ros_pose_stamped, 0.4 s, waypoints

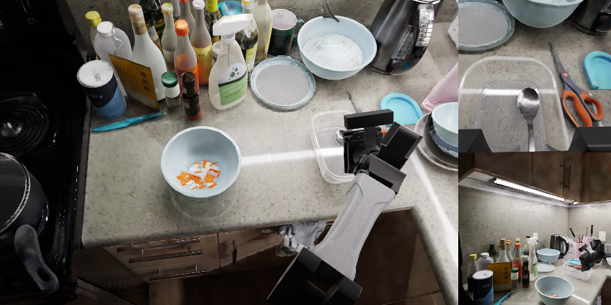R 614 -215 42, 76 13 -64, 30 -94 16, 31. Camera 151 1 778, 48 10 -87, 24 -97 1
pose: {position: {x: 0.6137, y: -0.2149, z: 0.0416}, orientation: {x: 0.890, y: 0.172, z: 0.423, w: 0.010}}
gripper: {position: 0.0311}

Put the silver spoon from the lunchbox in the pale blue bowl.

pose: {position: {x: 0.6126, y: -0.2136, z: 0.0442}, orientation: {x: 0.889, y: 0.173, z: 0.424, w: 0.010}}
gripper: {position: 0.0309}
